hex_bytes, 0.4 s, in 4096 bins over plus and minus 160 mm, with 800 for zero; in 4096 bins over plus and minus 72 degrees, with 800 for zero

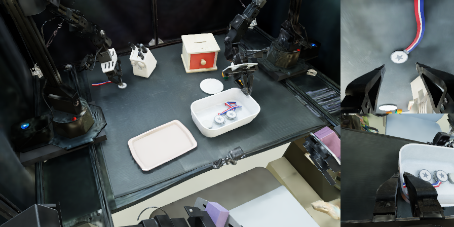R 296 608 671, 27 51 -81, -88 -20 -42, 5. L -216 641 798, 19 98 4, -15 -1 99, 59. Camera 680, 0 73 68, 100 0 0

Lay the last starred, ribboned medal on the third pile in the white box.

800800800800800800FC57FD8047FA7FC7FF7FF0D9
